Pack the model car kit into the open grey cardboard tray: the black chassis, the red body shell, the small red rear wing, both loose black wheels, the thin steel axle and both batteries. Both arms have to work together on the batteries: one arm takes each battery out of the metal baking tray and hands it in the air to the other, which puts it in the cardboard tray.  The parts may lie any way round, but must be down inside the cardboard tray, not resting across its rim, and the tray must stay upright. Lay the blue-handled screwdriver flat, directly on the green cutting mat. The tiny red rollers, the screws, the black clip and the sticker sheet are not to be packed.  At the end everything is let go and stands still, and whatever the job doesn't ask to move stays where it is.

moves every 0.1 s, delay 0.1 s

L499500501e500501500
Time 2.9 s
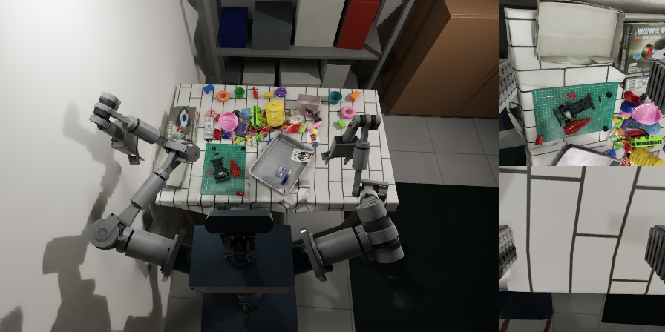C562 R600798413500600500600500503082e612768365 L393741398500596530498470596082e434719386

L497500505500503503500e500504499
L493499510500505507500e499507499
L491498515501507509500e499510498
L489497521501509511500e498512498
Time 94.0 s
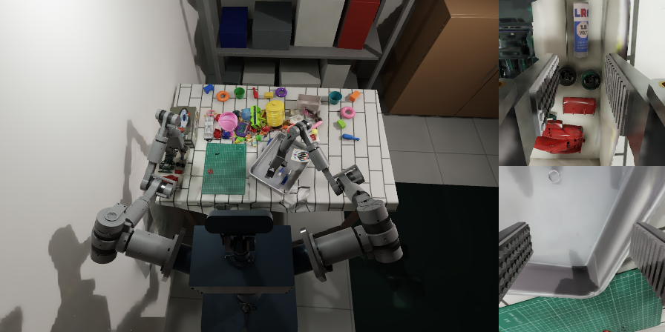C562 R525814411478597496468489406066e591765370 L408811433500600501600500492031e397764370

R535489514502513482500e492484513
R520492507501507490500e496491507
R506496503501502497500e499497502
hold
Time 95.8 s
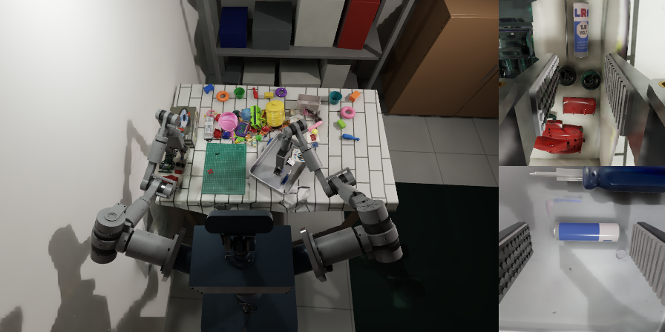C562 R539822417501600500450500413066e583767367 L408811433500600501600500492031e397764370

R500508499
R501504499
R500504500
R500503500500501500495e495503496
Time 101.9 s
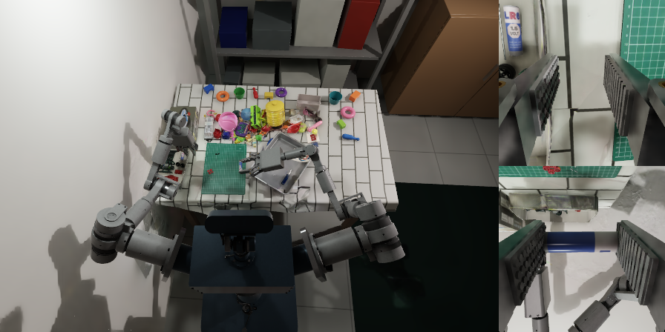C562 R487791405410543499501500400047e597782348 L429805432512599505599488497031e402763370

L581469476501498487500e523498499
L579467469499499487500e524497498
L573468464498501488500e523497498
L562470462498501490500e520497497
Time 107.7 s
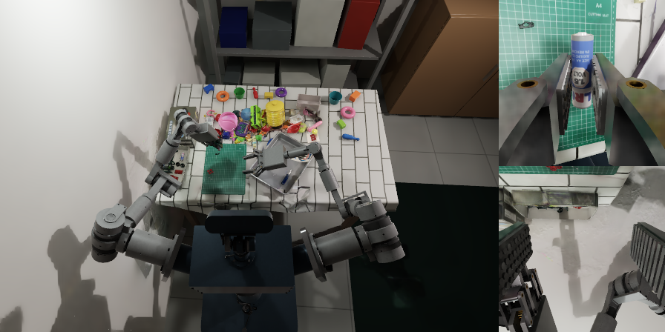C562 R490788405410543499501500400066e600781349 L459788433531593519595469497012e404759373

L432520522500500511500e499505497
L432523512497500510500e499505497
L435525502495501510500e499505497
L441525494493502510500e500505497
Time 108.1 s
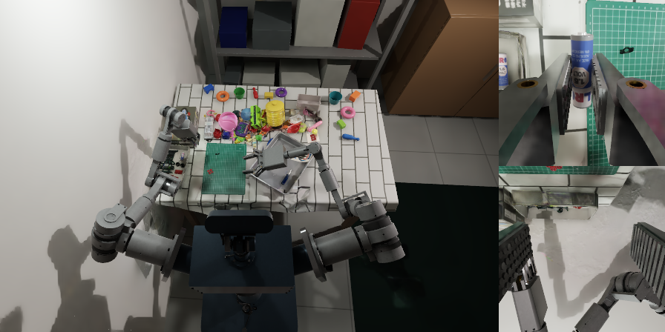C562 R490788405410543499501500400066e600781349 L428797442514597517599486496012e403761372

L448524489492502508500e500504497
L457520486492502506500e500504497
L466516485493502505500e500503498
L477512488495502503500e500503498
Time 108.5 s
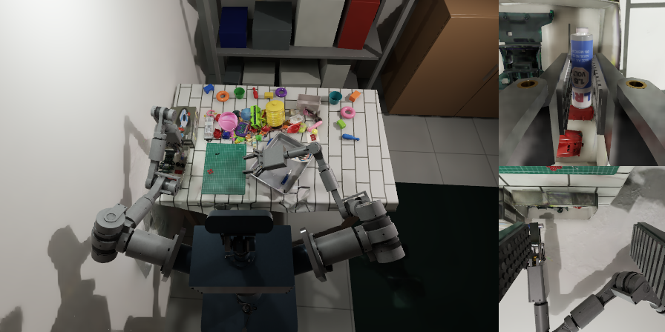C562 R490788405410543499501500400066e600781349 L406806437502600506600498493012e403763371

L488507492497501502500e500501499
L496503497e500500500
hold
hold
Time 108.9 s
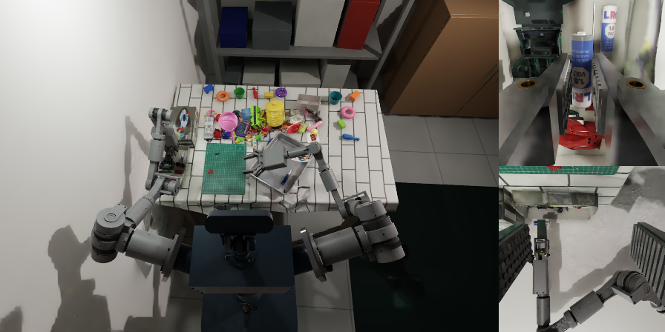C562 R490788405410543499501500400066e600781349 L401809434500600502600500492012e403763370

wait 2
L500505502
L501511504
L501513504
L501513504
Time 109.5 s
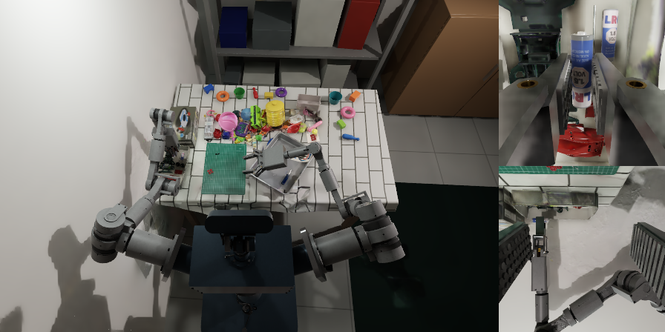C562 R490788405410543499501500400066e600781349 L401812435500600502600500492012e403764370

L501512505
L500513505e493500501
L500513505e492500501
L499508503
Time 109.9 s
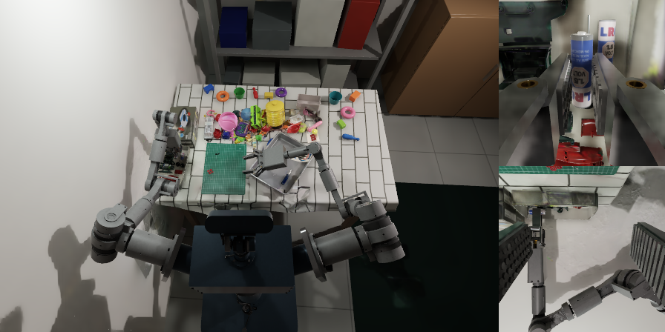C562 R490788405410543499501500400066e600781349 L403818437500600501600500491012e402764369

L500508500
L500512500
L499510499
L499506499
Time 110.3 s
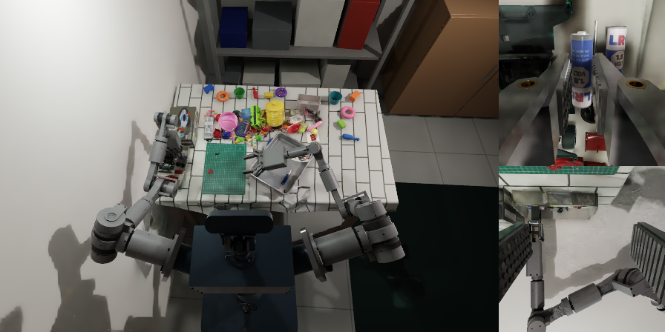C562 R490788405410543499501500400066e600781349 L402822438500600501600500491012e401765369

L500503500500500500514
L500501500500500500509e495499501
L500500500500500500506e495499501
hold
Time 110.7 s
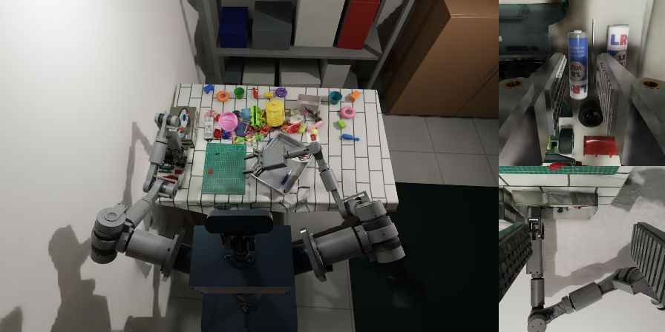C562 R490788405410543499501500400066e600781349 L402823438500600502600500491021e400765368

hold
hold
L500494500
L500488499
L500486500
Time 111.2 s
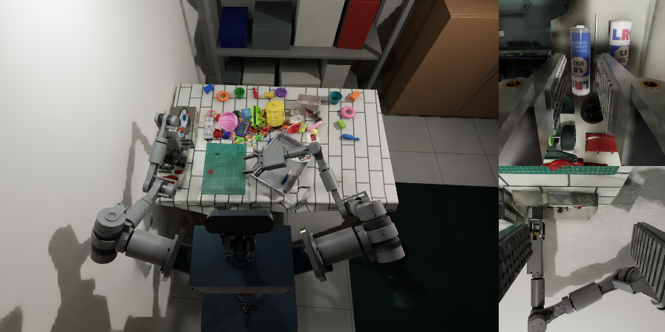C562 R490788405410543499501500400066e600781349 L402822437499600501600501491021e400765369

L500486500
L500490500
L500491498500500500529
L500489495500500500529
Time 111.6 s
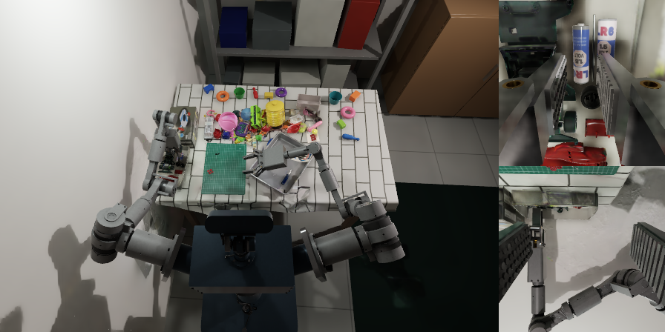C562 R490788405410543499501500400066e600781349 L402817437499600501600501491025e400764370

L500487495500500500521e493499501
L500488495500500500505e492499501
L498490496
L499490495
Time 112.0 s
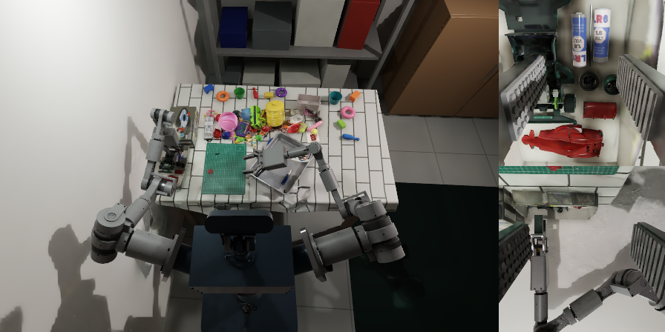C562 R490788405410543499501500400066e600781349 L402811435500600501600500491049e398763370

L499488494
L499487495
L500488495
L500490495
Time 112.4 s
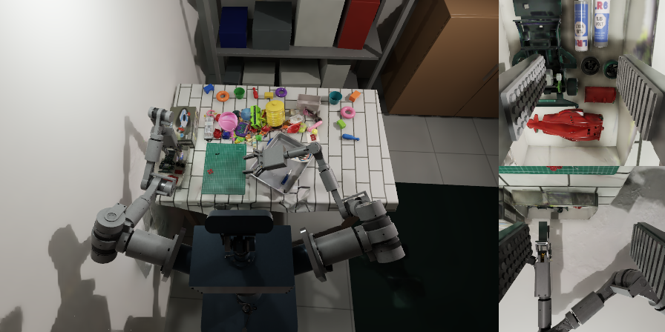C562 R490788405410543499501500400066e600781349 L402807432499600501600501491049e398763370

L500495498
hold
hold
hold
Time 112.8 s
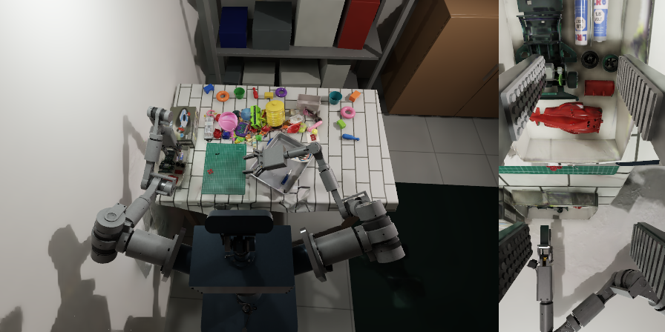C562 R490788405410543499501500400066e600781350 L402805431499600501600501491049e398763371

R501504497502498498500e500499501
R504515490507492491500e500496507
R510528484514485483500e500491515
R520537483519479477500e500486521
R535541486521474472500e500482525
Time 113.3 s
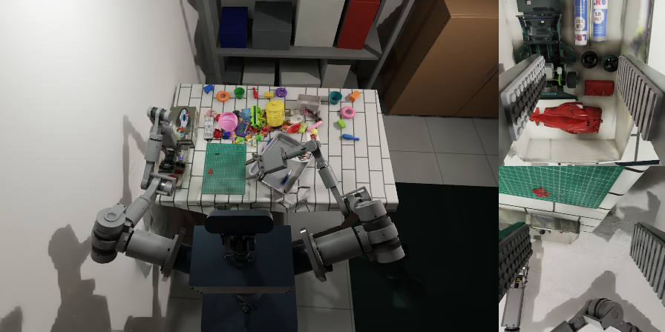C562 R494797400420560492520513403066e600778354 L402805431499600501600501491049e398763371

R550539495522472469500e499479528
R561531505520473468500e500477528
R567519512517475468500e499476527
R567506518514478470500e498476524
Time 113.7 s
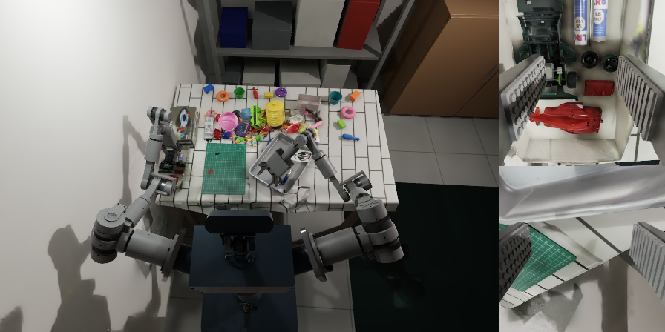C562 R519813398463592490566519427066e600769365 L402805431499600501600501491049e398763371

R560496519510483474500e498479520
R546492516507488480500e499483515
R526493509504493489500e500490509
R508497504502498496500e500496503
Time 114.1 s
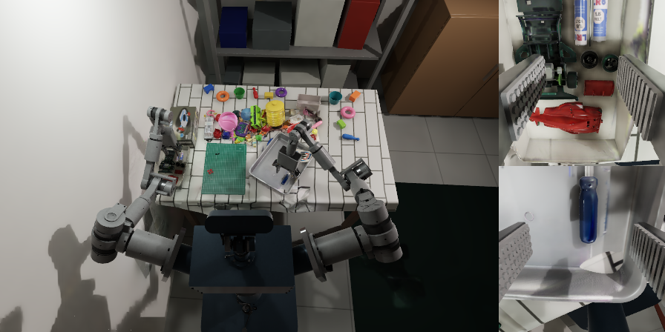C562 R542812405498600498585501447066e599761373 L402805431499600501600501491049e398763371

hold
hold
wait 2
R500506500500500500495
R500512499500500500495
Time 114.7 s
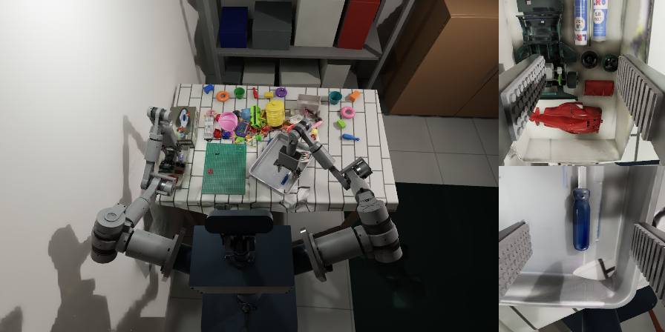C562 R543812406500600500586500448066e599761373 L402805431499600501600501491049e398763371

R500514499500500500490
R500514499499501500490
R500510499499501500490
R500510499500500500490
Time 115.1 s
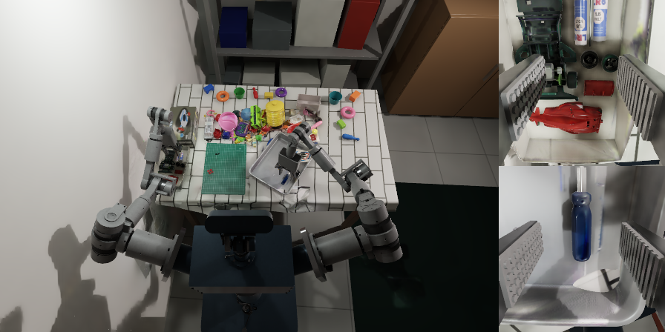C562 R543817406501600500585499447051e600763371 L402805431499600501600501491049e398763371

R500513499500500500490
R500514498500500500490
R499513499500500500495
R499510499
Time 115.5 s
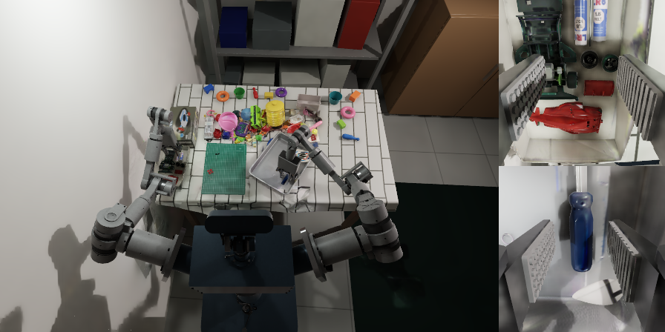C562 R543823406500600500585500447036e600765369 L402805431499600501600501491049e398763371

R500506499
R500505499
R500503500500500500495
R500500500500500500495
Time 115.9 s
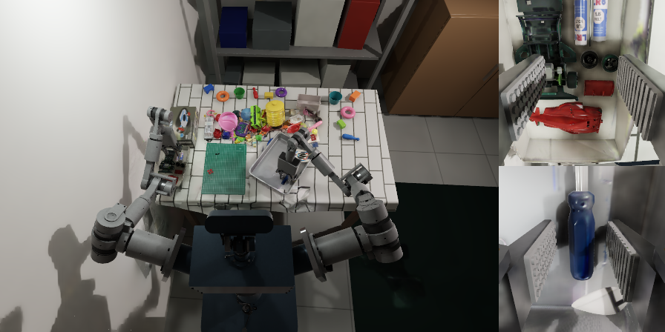C562 R543825406500600500585500447034e601766368 L402805431499600501600501491049e398763371

R500500500500500500490
R500500500500500500490
R500500500500500500490
R500500500500500500490
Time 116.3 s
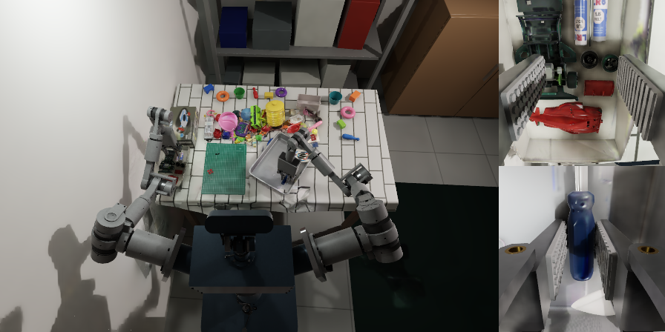C562 R543826406500600500585499447019e601766368 L402805431499600501600501491049e398763371

R500500500500500500491
R500500500500500500492
R500500500500500500495
R500500500500500500495
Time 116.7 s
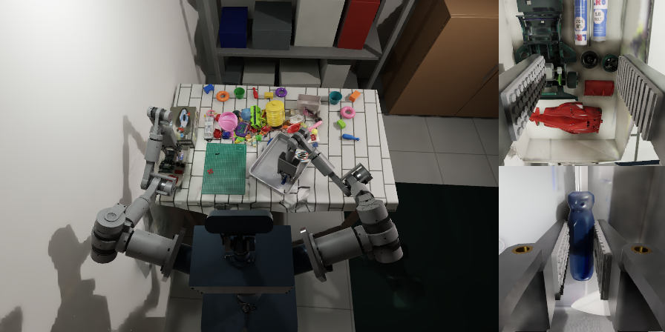C562 R543826406500600500585499447016e601766368 L402805431499600501600501491049e398763371

R500494500500500500505
R500488500
R500486501
R500486501
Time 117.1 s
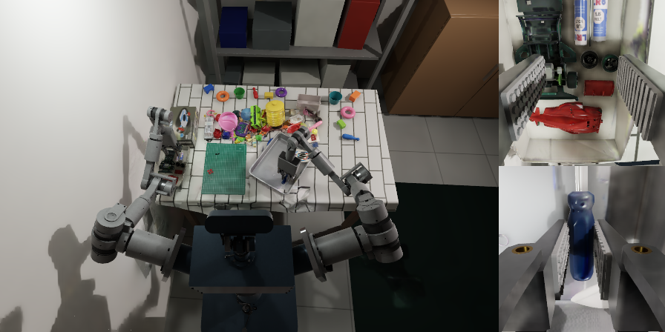C562 R543823405501600500585499447016e600765369 L402805431499600501600501491049e398763371

R500486501
R499486500
R499486500
R500486501
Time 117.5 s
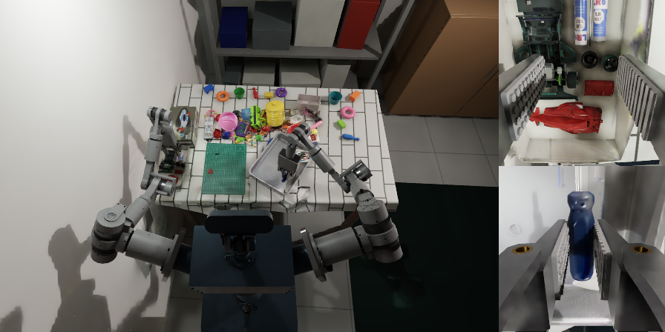C562 R543817405501600500585499447016e599763371 L402805431499600501600501491049e398763371

R500486501
R500486501
R500486501
R500486501
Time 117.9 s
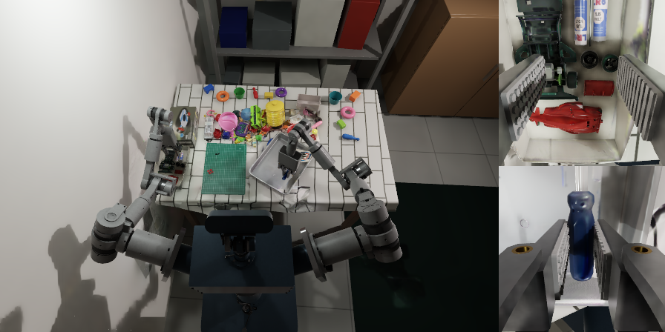C562 R543811405501600499585499447016e599760373 L402805431499600501600501491049e398763371

R499492501
R499498501
R500500500
hold
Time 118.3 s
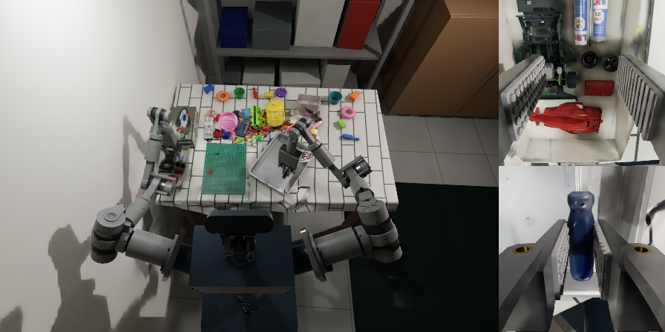C562 R543808406501600500585499447016e598759375 L402805431499600501600501491049e398763371

hold
R496501500e498499501
R486501502499496501500e491496503
R473501503498492502500e482492506
R460502504497490503500e474488509
R451503504497488503500e468483510
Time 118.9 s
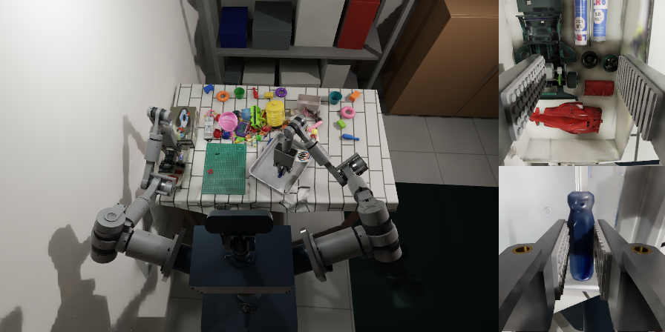C562 R535809407499600498588500453016e593756377 L402805431499600501600501491049e398763371

R446503503498486503500e463479510
R444503501498485502500e460476509
R445503500499485501500e457473507
R448504500500485500500e457472504
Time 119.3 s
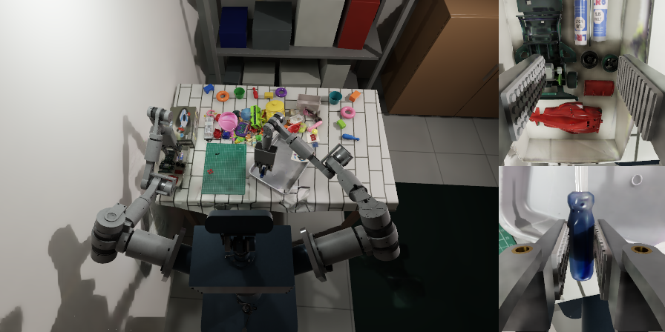C562 R512811408496600494596503473016e577747380 L402805431499600501600501491049e398763371

R453505500501486499500e458471501
R459504501502487499500e461472499
R467503503503488498500e465473497
R475503504504490498500e470476495
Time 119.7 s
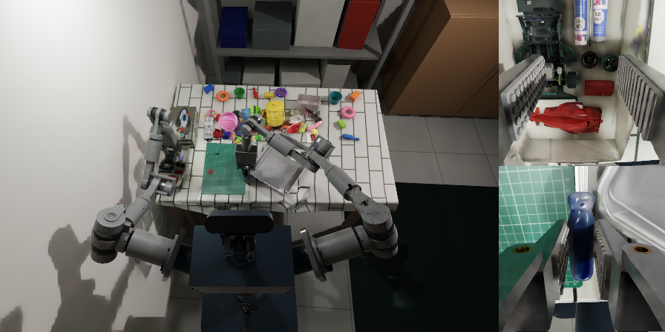C562 R492813409498600495600502494016e560736381 L402805431499600501600501491049e398763371

R481502505504492498500e477481495
R488501505503495498500e482485495
R493500502502497499500e490492497
R498499501e497497499
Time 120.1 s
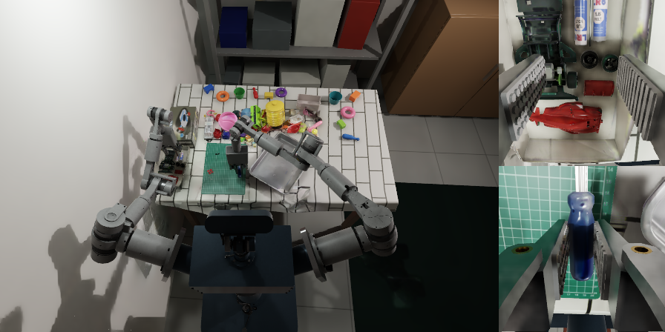C562 R485814411501600500600499505016e550728379 L402805431499600501600501491049e398763371

hold
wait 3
R500506500
R500512500
R500514499
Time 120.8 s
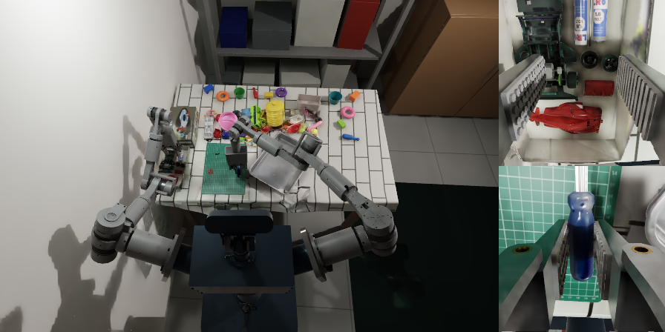C562 R484815411500600500600500506016e549728378 L402805431499600501600501491049e398763371

R500514499
R500514499
R500514499
R500512499
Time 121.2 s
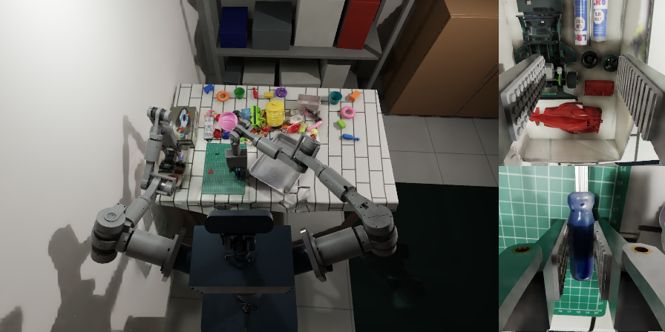C562 R484821411500600500600500506016e548730377 L402805431499600501600501491049e398763371

R500508500
R501505500
R500503499500500500514
R500501500500500500514
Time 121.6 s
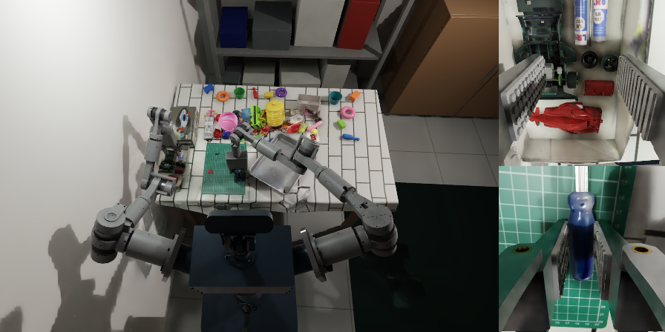C562 R484825411500600500600500506017e547731376 L402805431499600501600501491049e398763371

R500500500500500500511
hold
hold
hold
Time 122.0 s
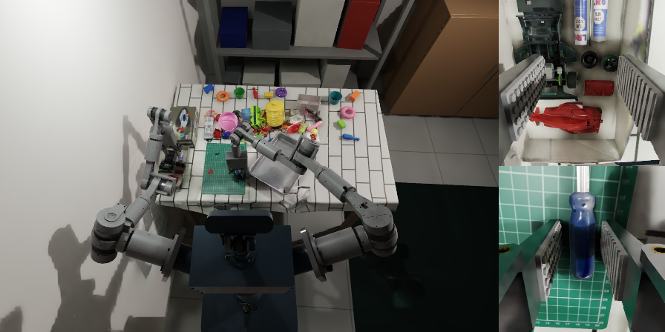C562 R484825411500600500600500506028e547731376 L402805431499600501600501491049e398763371

hold
R500494500
R500488500
R500486501
R500486501e503490505
R500490501e502490504
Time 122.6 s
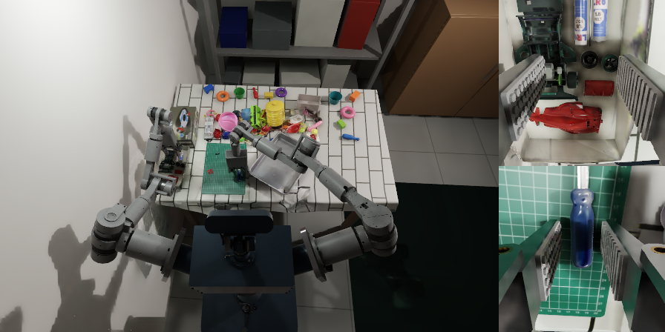C562 R484820410501600500600499506028e548729377 L402805431499600501600501491049e398763371

R501490502500500500523
R500487500500500500523
R500486501501500500516
R500486501
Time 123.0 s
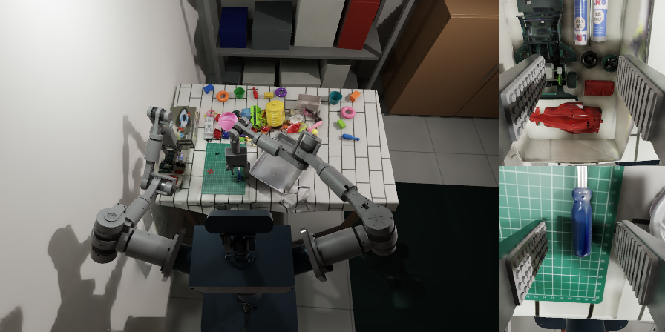C562 R484815410501600500600499506048e549726379 L402805431499600501600501491049e398763371

R500491500
R500491500
R500488500
R500486501
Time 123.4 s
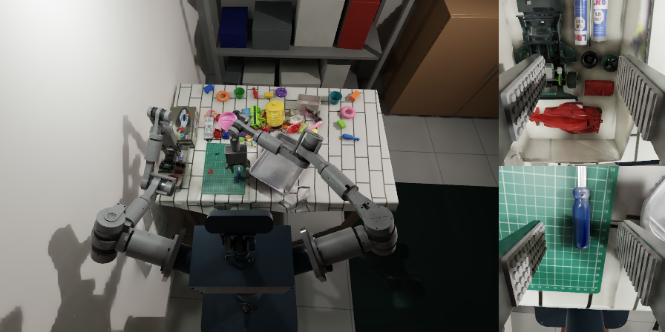C562 R484811410501600500600499506049e550725380 L402805431499600501600501491049e398763371

R500486501
R499491501
R499497501e499493501
Re499495501
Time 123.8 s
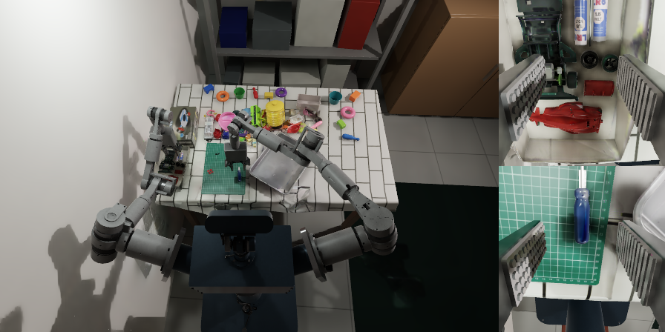C562 R484806410500600500600500506049e550722380 L402805431499600501600501491049e398763371

hold
hold
hold
hold
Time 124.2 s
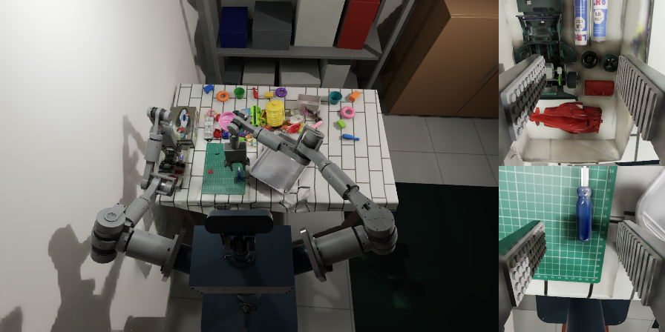C562 R484806410500600500600500506049e550721381 L402805431499600501600501491049e398763371

hold
hold
hold
hold
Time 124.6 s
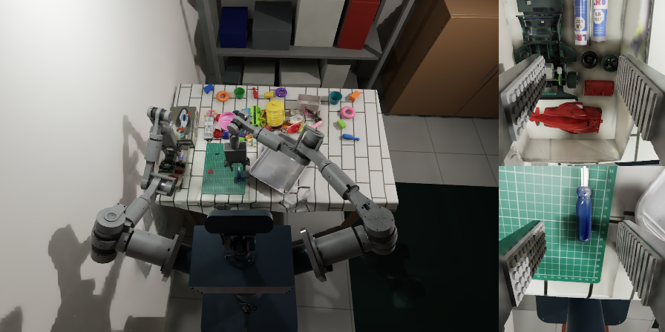C562 R484806410500600500600500506049e550721381 L402805431499600501600501491049e398763371

hold
hold
hold
hold
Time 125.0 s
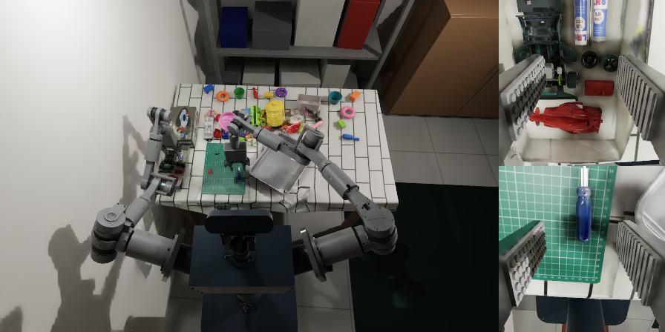C562 R484806410500600500600500506049e550721381 L402805431499600501600501491049e398763371

hold
hold
hold
hold
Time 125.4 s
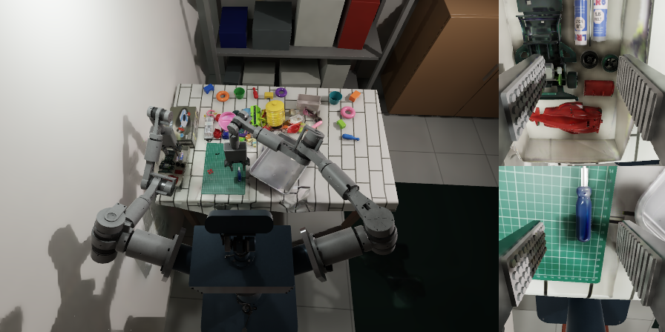C562 R484806410500600500600500506049e550721381 L402805431499600501600501491049e398763371

done
